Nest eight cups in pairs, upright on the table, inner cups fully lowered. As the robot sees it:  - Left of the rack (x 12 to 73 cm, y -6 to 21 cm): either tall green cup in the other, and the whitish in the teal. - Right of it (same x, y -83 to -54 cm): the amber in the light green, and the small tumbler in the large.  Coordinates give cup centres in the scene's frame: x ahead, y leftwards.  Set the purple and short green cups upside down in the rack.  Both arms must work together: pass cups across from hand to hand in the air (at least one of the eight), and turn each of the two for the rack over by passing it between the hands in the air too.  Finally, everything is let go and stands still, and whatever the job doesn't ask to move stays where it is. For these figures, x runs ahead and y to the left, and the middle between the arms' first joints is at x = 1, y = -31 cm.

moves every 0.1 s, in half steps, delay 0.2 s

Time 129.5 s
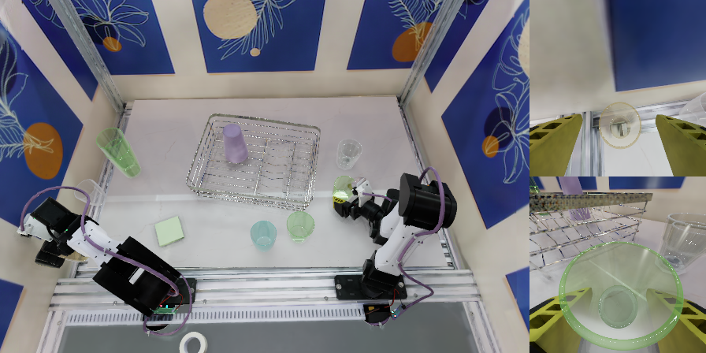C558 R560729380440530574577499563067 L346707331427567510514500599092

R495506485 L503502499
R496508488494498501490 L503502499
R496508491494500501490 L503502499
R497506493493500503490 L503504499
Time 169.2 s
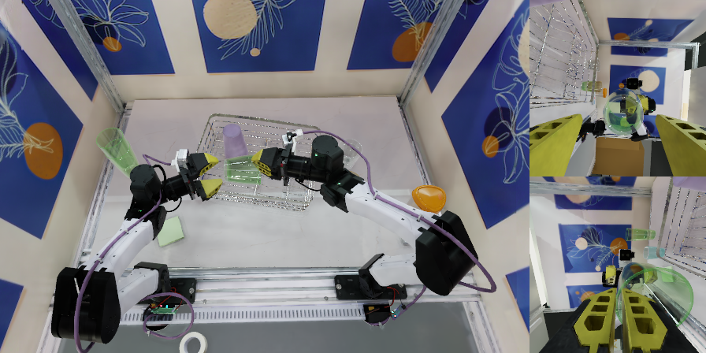C558 R488664368404508527508600499005 L470676368591504541502400505092

L543476511509494496500
L530478509509496496500
L516478512508496498500
L509478513508496498500
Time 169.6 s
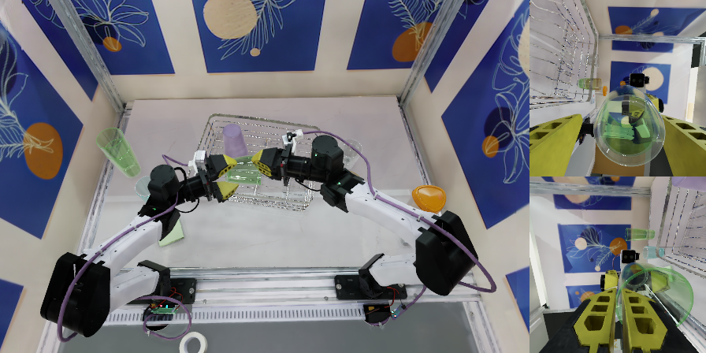C558 R488664368404509527509600498005 L479676367592504540502400505092

L504478512508496498500
R500496500 L504478512507496497500
L504478512507496497500
L503478511507496497500
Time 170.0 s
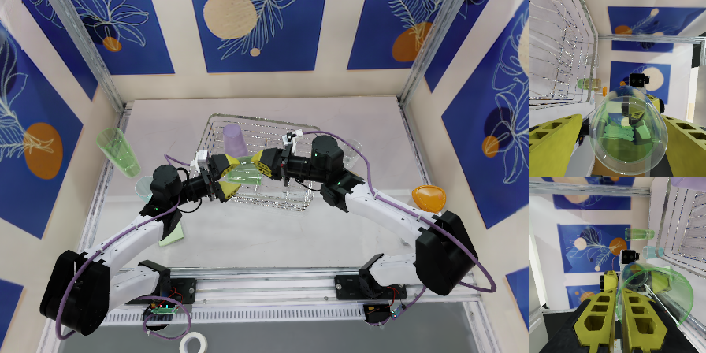C558 R488664368404509527509600498005 L480676367591504540502400505092

L501482510507498497500
L501486506506498499500
L501492503506500499460
L500492500504500498460
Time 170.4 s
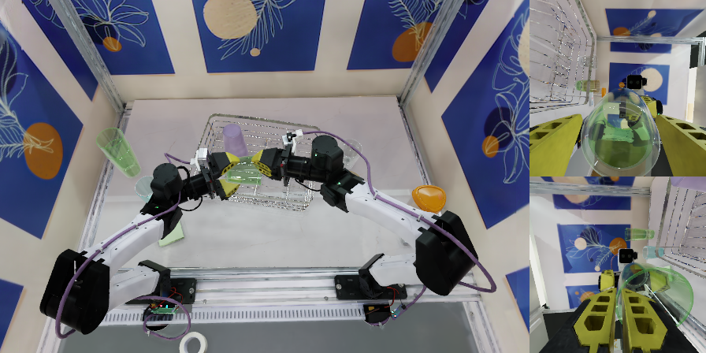C558 R488664368404509527509600498005 L480674368591503542502400503092

L500494500503500499460
R500496500 L500496500503500499460
R500496500 L500496500503500499460
R500496500 L500496500503500499460
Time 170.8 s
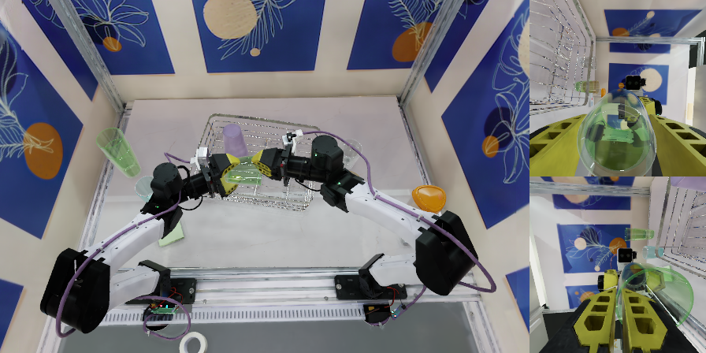C558 R488665368404509527509600498005 L480674369591503542502400503074

hold
hold
hold
hold
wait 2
